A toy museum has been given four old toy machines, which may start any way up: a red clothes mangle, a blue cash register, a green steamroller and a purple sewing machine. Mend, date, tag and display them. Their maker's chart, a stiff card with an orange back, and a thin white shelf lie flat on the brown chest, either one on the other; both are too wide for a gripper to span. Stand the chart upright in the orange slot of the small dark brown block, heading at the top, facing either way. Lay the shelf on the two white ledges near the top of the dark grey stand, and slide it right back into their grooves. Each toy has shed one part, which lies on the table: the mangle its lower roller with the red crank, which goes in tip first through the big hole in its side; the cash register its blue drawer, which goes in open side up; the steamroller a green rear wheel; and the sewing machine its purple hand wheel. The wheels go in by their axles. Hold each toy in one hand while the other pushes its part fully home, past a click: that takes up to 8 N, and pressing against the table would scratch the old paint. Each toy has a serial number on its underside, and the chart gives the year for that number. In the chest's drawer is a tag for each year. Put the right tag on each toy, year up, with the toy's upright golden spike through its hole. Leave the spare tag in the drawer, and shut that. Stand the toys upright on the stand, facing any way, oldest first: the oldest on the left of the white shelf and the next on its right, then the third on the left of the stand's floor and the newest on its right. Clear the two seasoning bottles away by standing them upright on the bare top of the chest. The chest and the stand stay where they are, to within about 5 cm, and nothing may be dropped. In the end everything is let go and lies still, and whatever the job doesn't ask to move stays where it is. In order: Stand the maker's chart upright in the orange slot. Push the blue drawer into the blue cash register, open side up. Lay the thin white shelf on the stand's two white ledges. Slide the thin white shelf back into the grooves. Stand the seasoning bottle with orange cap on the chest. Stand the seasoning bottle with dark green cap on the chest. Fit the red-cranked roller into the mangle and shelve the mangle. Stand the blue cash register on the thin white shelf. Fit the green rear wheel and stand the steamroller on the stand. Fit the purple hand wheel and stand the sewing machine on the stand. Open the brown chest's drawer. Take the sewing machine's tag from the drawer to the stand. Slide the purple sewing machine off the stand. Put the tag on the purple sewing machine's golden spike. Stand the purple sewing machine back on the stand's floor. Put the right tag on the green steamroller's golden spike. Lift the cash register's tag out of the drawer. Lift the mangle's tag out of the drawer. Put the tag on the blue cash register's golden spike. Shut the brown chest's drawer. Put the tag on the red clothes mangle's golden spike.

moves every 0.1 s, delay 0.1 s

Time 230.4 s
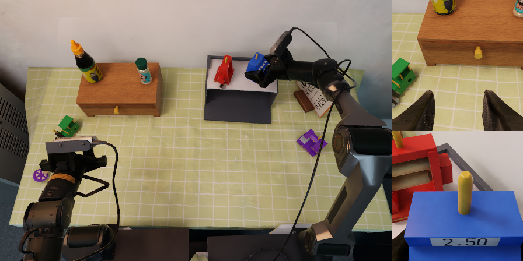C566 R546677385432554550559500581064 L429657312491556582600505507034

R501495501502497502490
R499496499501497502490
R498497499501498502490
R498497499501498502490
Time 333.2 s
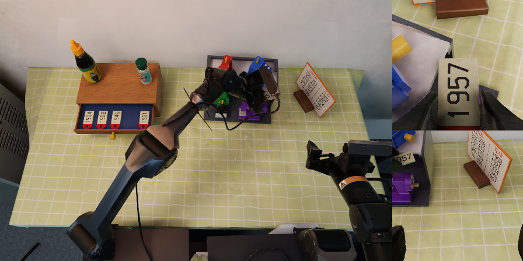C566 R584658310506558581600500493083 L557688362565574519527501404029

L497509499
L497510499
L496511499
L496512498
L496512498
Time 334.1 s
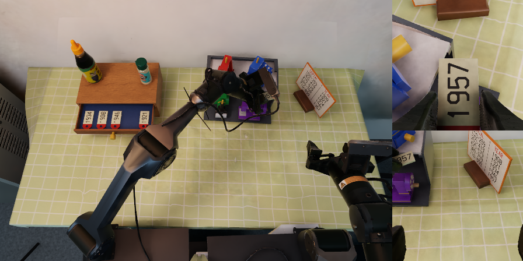C566 R584658310506558581600500493083 L557689362566573520527502404029

L496512498
L496512498
L496511498
L495514497
L495516496
L495515496
L495515497497501502490
L495515497497501502490
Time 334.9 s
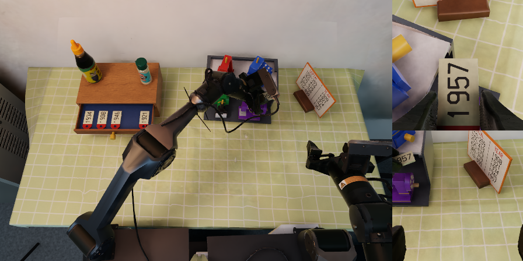C566 R584658310506558581600500493083 L557689362566572521528502404029

L495515496497501503490
L496515496497501503490
L496515496497501503490
L495515496497501503490
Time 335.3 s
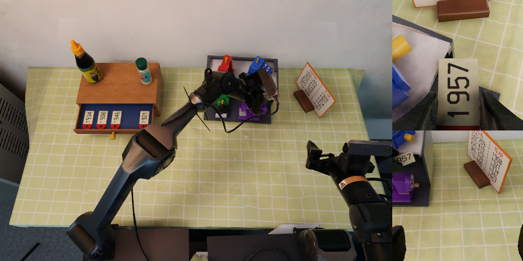C566 R584658310506558581600500493083 L557689362567572521527503404029

L495514496497501503490
L496514496497501503490
L497514495497500503490
L498515494497500503490
L497515495497500502490
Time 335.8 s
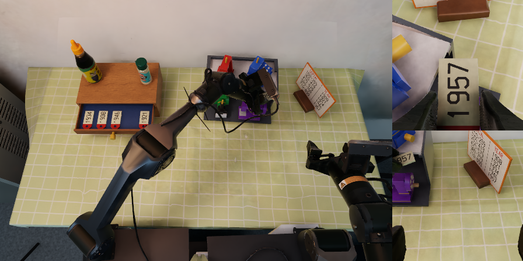C566 R584658310506558581600500493083 L557689362567572521527503404029

L497515495497501503490
L497515495497501503490
L496514495497501503490
L497514495497501503490
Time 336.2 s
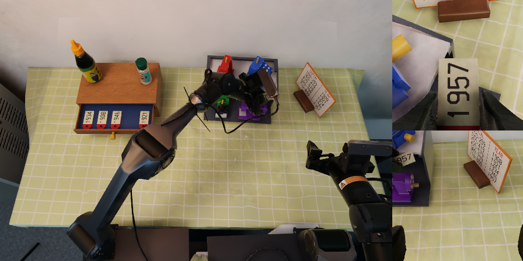C566 R584658310506558581600500493083 L557689362567571521528503404029

L497515495497501503490
L497515495497501503490
L496514495497501503490
L496516495497501503490
L496517495497501503490
L496518496497501503490
L496519496496501503490
L496520495496501503490
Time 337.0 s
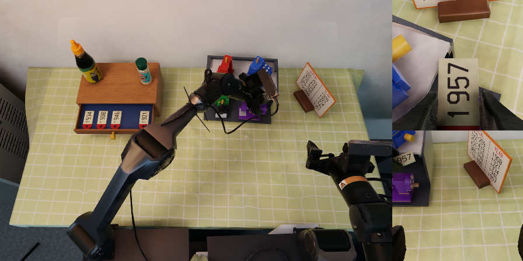C566 R584658310506558581600500493083 L557689362567571522528503404029

L497522495496501503490
L497524495496501503490
L496527496496500503490
L496527496496500504490
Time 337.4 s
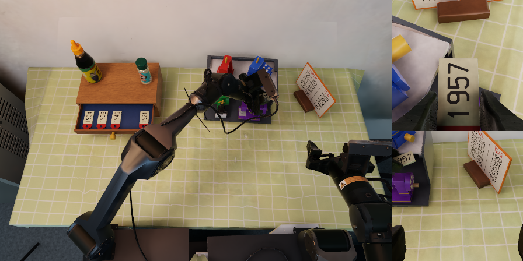C566 R584658310506558581600500493083 L557689362567571521527503404029

L496528496496501504490
L496531496496500504490
L495533496496500504490
L500500500500500500490
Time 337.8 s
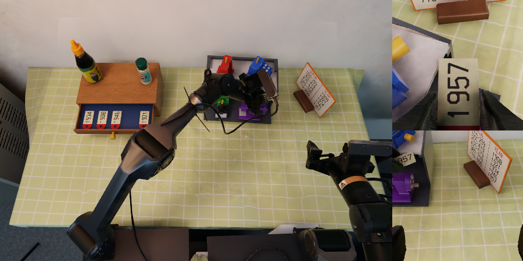C566 R584658310506558581600500493083 L557689361568570521527503404029

hold
L499504499
L499503498
L498502498
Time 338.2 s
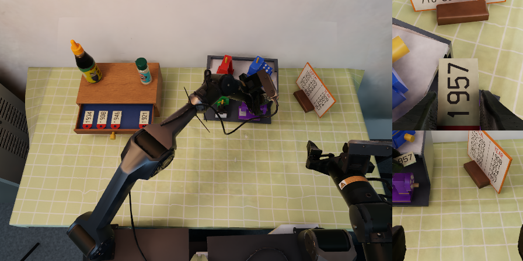C566 R584658310506558581600500493083 L558689361568570521527503404029

L498502498
L497505497498500502490
L496508496497501503490
L496508495497501504490
L495510495496501504490
L494512494496501505490
L495506496497501504490
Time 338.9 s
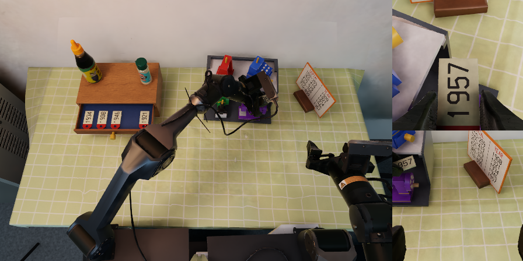C566 R584658310506558581600500493083 L557691361567572520527502404029

L496506496497501503490
L497505496498501503490
L497505497
L497505497
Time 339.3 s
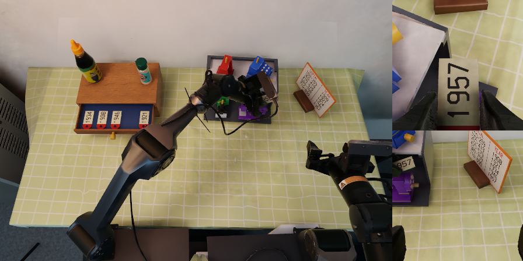C566 R584658310506558581600500493083 L556691361566573520528501404029

L498505497
L497505497
L497505497
L498505497
L497505498
L496504498
L496504498
L497504498
L498505497
L498504497
L498505497
L498504497
L498504497
L498504497
L498504498
L499504498
L499504498
L499504498
L499504499
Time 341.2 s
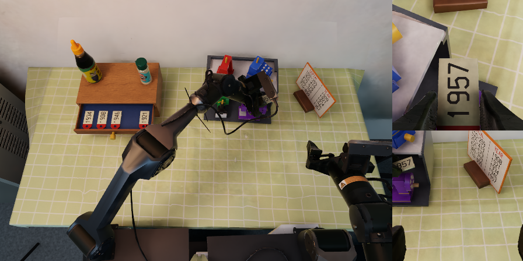C566 R584658310506558581600500493083 L556691360565573519527501404029

L499504499
L499504499
L499504499
L499504499
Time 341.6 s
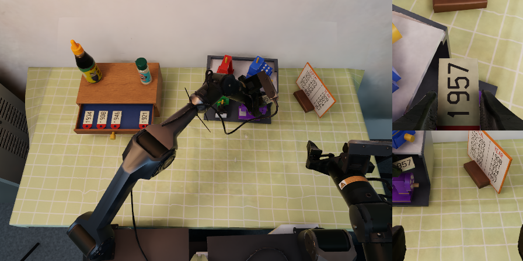C566 R584658310506558581600500493083 L556691360565574519527501404029

L498504499
L499504500
L500504500
L500504500
L500504500
L500504500
L500504500
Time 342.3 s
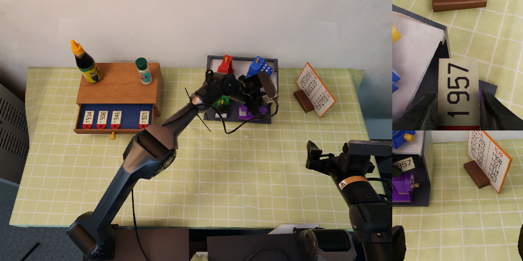C566 R584658310506558581600500493083 L556691360565574519527501404029

L500504501
L500504501
L499504501
L499504501
